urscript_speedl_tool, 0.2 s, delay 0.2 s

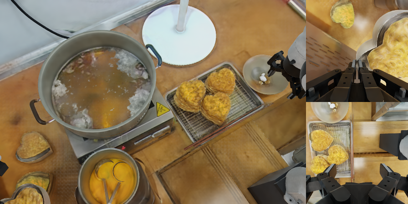R 404 756 384, 3 100 -3, 50 -4 -87, 85. L -440 775 26, -10 96 -26, 93 -1 -38, 4. Camera 1182, 0 92 40, 100 0 0

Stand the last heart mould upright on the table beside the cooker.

speedl(in_tool([0.000, 0.000, 0.000, 0.00, 0.00, 0.00]), a=5) # right
rq_move(0) # right
speedl(in_tool([0.018, 0.002, 0.097, 0.02, -0.01, 0.09]), a=5) # left
rq_move(254) # left
